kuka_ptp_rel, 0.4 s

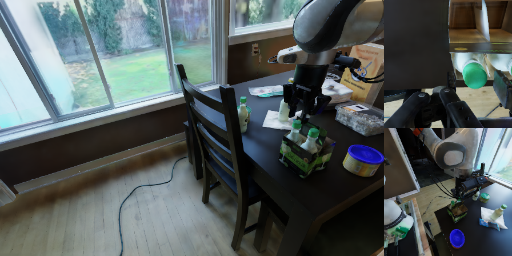R joints -12 -8 -2 -148 -1 141 -101, 423 -105 181, 1 0 -100, -100 6 -1, 44. Camera 105 394 494, 77 -33 -54, -44 -89 -8

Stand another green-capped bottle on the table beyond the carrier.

PTP_REL {A1 0.01, A2 1.11, A3 0.01, A4 -0.60, A5 0.02, A6 1.70, A7 0.02}
GRIP(43.7)
